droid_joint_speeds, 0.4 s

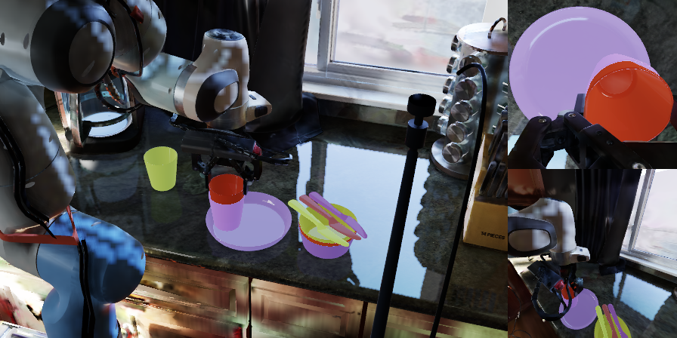R joints -10 -13 -4 -149 0 137 -18, 410 -100 101, 0 1 -100, -6 100 1, 77. Camera -547 -463 889, 77 25 -59, 30 -95 0

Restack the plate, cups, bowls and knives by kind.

[0.02, 0.00, -0.01, 0.00, -0.01, 0.00, 0.01, 0.59]
